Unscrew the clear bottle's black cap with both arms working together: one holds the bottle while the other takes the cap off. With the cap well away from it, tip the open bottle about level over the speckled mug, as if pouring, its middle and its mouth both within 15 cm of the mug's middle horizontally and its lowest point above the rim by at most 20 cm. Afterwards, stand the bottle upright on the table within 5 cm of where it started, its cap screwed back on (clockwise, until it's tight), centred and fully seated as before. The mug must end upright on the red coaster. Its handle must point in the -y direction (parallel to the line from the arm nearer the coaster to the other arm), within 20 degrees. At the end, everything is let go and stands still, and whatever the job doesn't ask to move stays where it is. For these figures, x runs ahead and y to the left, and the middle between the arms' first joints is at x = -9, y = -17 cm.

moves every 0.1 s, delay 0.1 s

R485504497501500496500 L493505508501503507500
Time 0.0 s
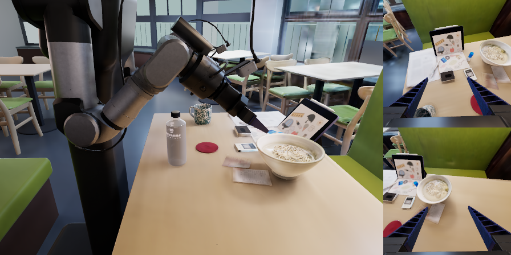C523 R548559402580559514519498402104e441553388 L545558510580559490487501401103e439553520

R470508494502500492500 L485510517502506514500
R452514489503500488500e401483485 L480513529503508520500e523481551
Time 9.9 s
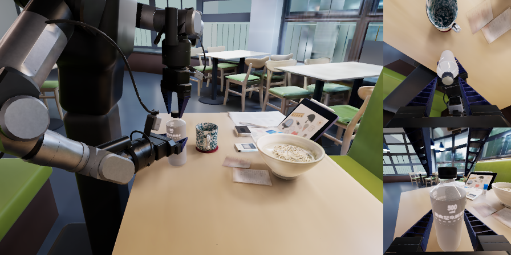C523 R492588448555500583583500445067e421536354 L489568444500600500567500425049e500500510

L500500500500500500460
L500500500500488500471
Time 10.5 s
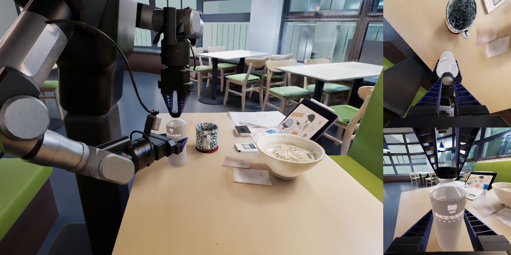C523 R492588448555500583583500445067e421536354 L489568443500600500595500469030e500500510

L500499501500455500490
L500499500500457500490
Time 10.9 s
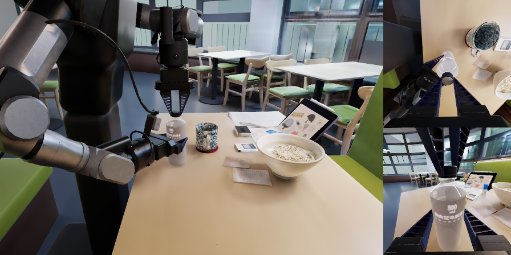C523 R492588448555500583583500445067e421536354 L489567444500600500593500536030e500500510

L499496500500474500490e502492498
L499494500500484500490e503486498
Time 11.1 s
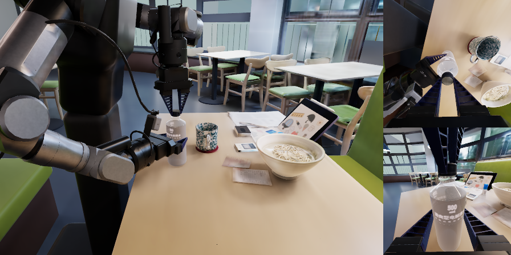C523 R492588448555500583583500445067e421536354 L489567444500600500586500551030e500500510

L499491501500493500490
L499490501
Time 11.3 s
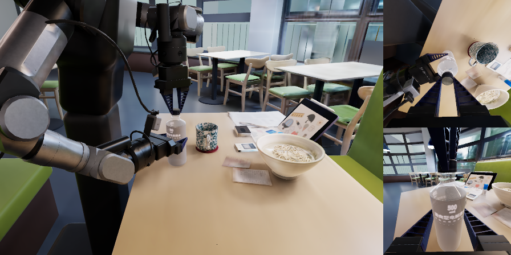C523 R492588448555500583583500445067e421536354 L489565444500600500581500559030e501498510

L499488500
L501492500e502488499
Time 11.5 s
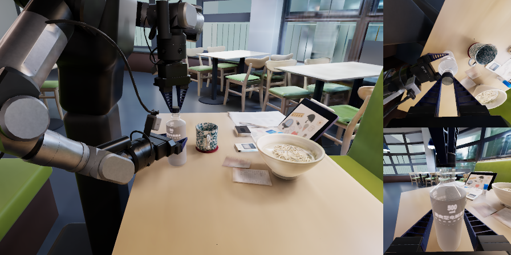C523 R492588448555500583583500445067e421536354 L489563444499600500580501560030e501496510

L501497500e501491500
hold
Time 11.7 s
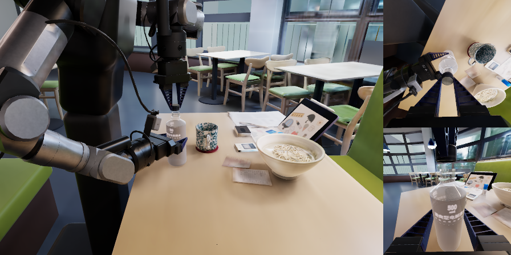C523 R492588448555500583583500445067e421536354 L489562444500600500580501560030e501494510

hold
hold
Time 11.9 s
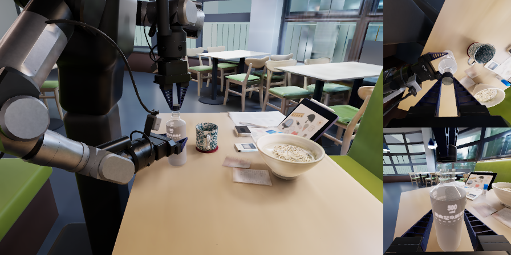C523 R492588448555500583583500445067e421536354 L489562444500600500580500560030e501493510

L500481503
L499463505
R502486500 L498465524
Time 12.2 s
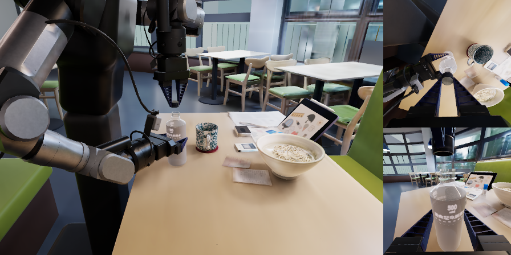C523 R492588448555500583583500445067e421536354 L488557445499600500580501560030e501491511

R504473499 L494477544e495474545
R517464501492501488490 L491487555e490475556
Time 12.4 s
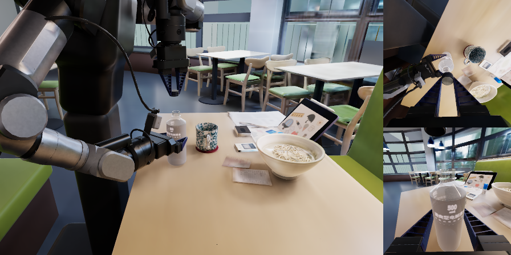C523 R492586447555501583583500445067e420534352 L488551451499600500580501560030e501486517

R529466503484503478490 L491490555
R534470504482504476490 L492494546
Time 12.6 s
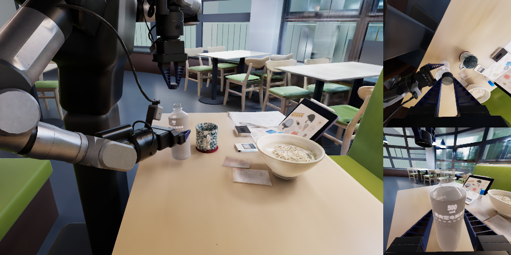C523 R498578447557504582581480445067e419533351 L485547466500600500580500560030e497481531

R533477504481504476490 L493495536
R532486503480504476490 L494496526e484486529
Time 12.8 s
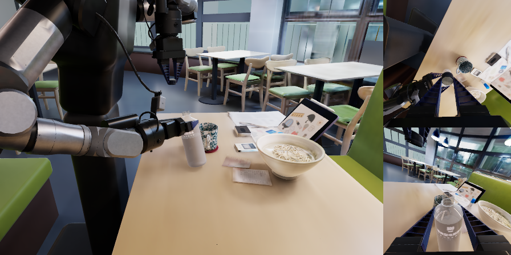C523 R504574449559504581576463446060e418534352 L484547472500600500580500560030e494480538

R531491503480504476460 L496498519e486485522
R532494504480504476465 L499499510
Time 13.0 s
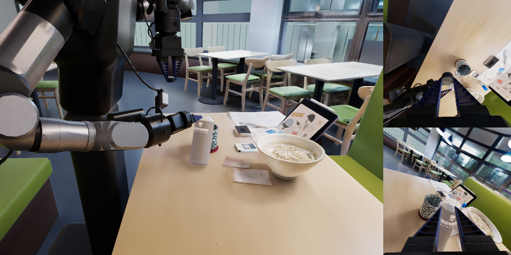C523 R510572449562506578566442452028e418536356 L483546477500600500580501560030e491477544

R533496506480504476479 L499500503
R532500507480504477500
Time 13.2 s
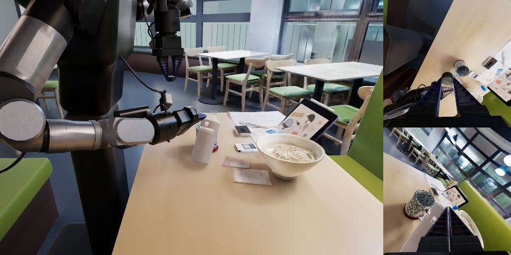C523 R517570451565505576552424461002e419540360 L483546479500600500580500560030e490476546

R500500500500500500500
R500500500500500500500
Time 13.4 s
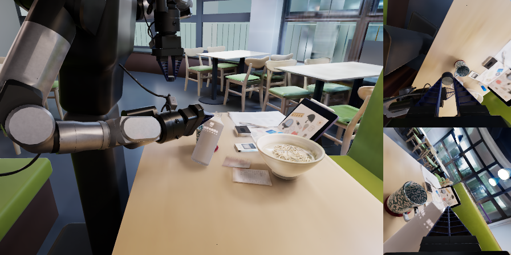C523 R521570451567505574545418464000e420542364 L483546479500600500580500560030e490476546

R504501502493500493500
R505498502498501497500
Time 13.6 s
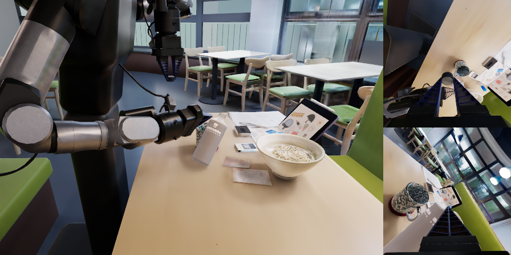C523 R521570452567505574542415469000e420542363 L483546479500600500580500560030e490476546

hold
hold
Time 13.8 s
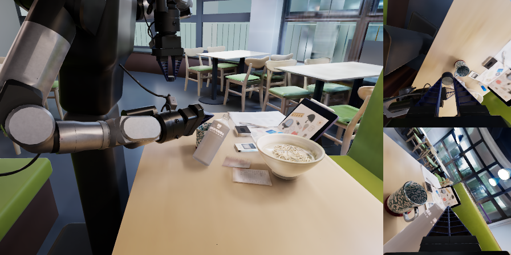C523 R521570452567505574540414469000e420543364 L483546479500600500580500560030e490476546

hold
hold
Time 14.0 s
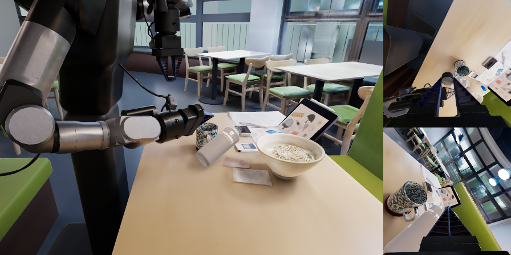C523 R521570452567505574540414469000e420543364 L483546479500600500580500560030e490476546

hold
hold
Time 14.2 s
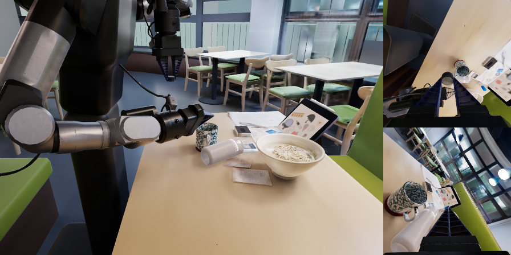C523 R521570452568505574540414469000e420543364 L483546479500600500580500560030e490476546

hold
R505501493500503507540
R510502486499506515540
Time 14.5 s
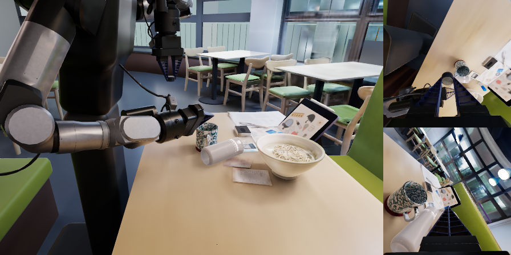C523 R522571451568507573542415469006e420542364 L483546479500600500580500560030e490476546

R513501482497509522540
R515500479497511526540
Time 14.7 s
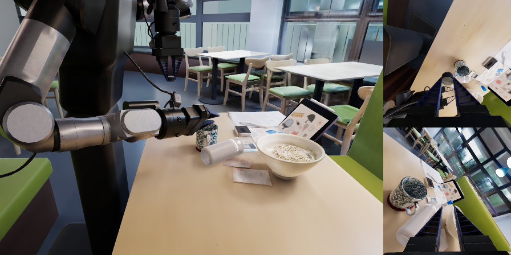C523 R525572447571518568552421467038e423540359 L483546479500600500580500560030e490476546

R516498478497511526539
R517499477496511526523
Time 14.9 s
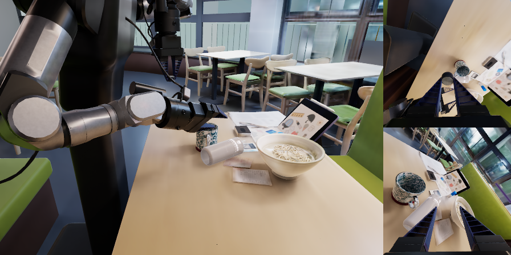C523 R528574442571535561564433463068e430537354 L483546479500600500580500560030e490476546

R517499480496511526507
R517499483496512526500
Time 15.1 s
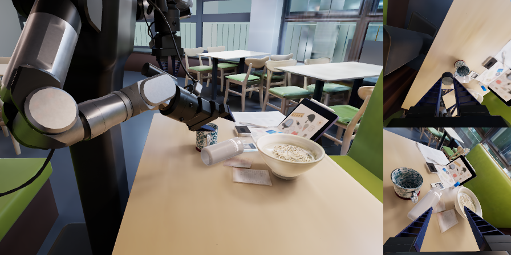C523 R530575437567552553574447459082e440535351 L483546479500600500580500560030e490476546

R515501489496512526500
R514504494496512526500
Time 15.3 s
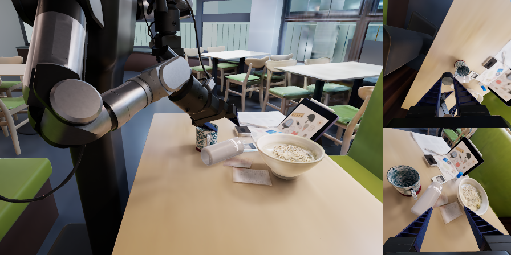C523 R533576433559567546580462453082e452533352 L483546479500600500580500560030e490476546

R511508501496512526500
R509510507496513527500
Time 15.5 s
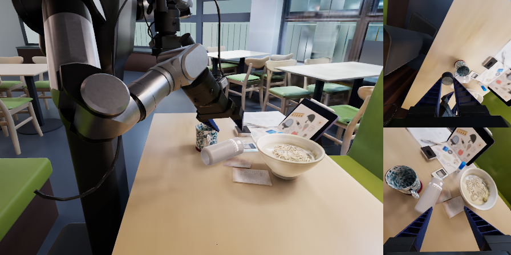C523 R534578433548579539581477446082e464533358 L483546479500600500580500560030e490476546

R505512514496513528500
R504514518496513528500
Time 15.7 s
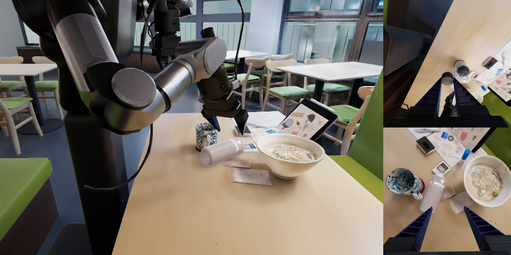C523 R535581436530590531578496437082e477531369 L483546479500600500580500560030e490476546

R502516520496513528500
R500517519496513528500
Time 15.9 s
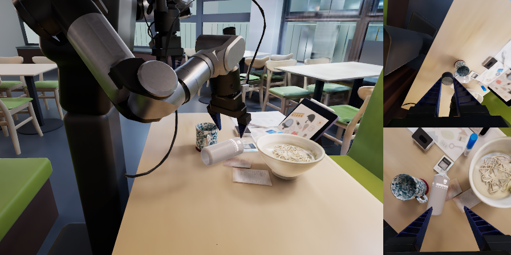C523 R535583439517594528573507432082e483529377 L483546479500600500580500560030e490476546

R500515516496511524500
R500512511497509520500
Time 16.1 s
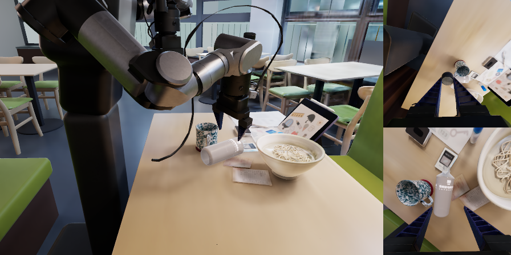C523 R535587444501597525565519426082e490526387 L483546479500600500580500560030e490476546

R500507507498506513500e517477523
R501505504498505509500e513480514
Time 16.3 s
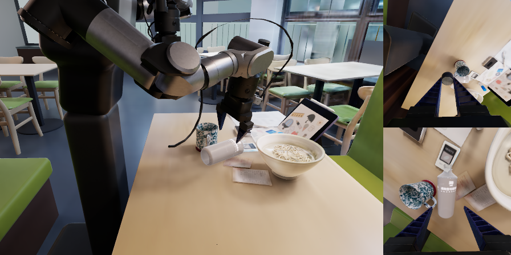C523 R534589446489596524558526423082e494521395 L483546479500600500580500560030e490476546

R502503499498503504500
hold
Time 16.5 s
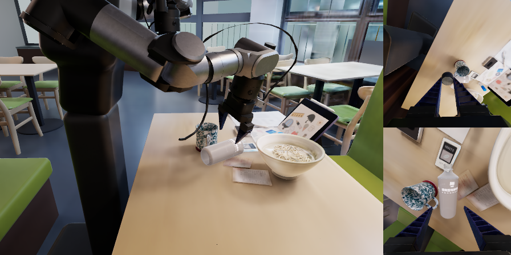C523 R535590447485596523554528421082e496518397 L483546479500600500580500560030e490476546

hold
hold
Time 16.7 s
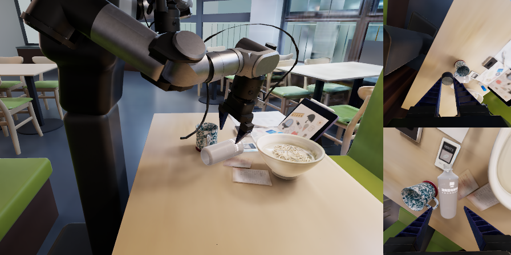C523 R535590447485596523553528420082e496518398 L483546479500600500580500560030e490476546

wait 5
R498515502
R496530504500502500500
R492536506
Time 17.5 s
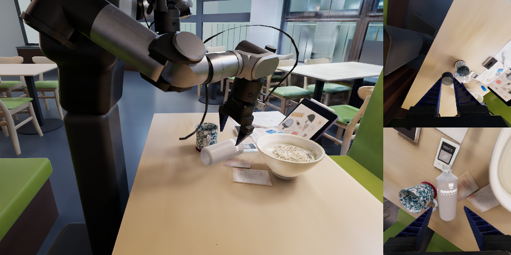C523 R534596448486596524552528419082e495519399 L483546479500600500580500560030e490476546

R493533507
R495526506
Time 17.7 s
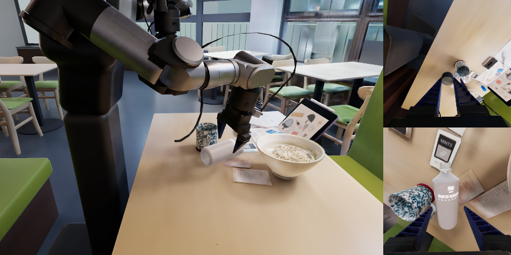C523 R533601449486596524552528419082e494521400 L483546479500600500580500560030e490476546

R496520504
R497513502
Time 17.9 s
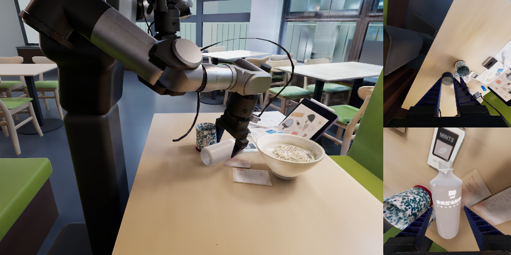C523 R532606450485596524552528419082e493522403 L483546479500600500580500560030e490476546

R498508502
R499505501
